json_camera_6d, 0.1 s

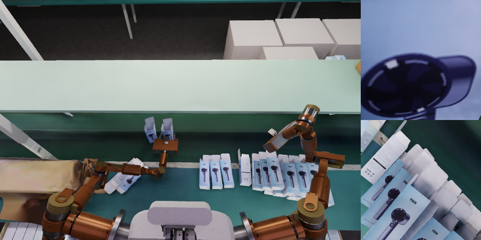R 452 108 1033, 3 30 95, 78 -60 16, 84. L -83 95 1427, 9 -71 70, 100 4 -9, 84. Camera 1311, -2 -55 -83
{"right": {"position": [0.452, 0.108, 1.033], "rotation": [-0.620, -0.744, 0.250, 0.784, -0.600, 0.160], "gripper": 0.084}, "left": {"position": [-0.083, 0.095, 1.427], "rotation": [-0.032, -0.706, -0.707, 0.995, 0.042, -0.086], "gripper": 0.084}}

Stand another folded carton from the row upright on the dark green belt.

{"right": {"position": [0.452, 0.108, 1.033], "rotation": [-0.619, -0.744, 0.250, 0.785, -0.599, 0.158], "gripper": 0.084}, "left": {"position": [-0.084, 0.114, 1.404], "rotation": [-0.034, -0.709, -0.705, 0.995, 0.042, -0.090], "gripper": 0.084}}
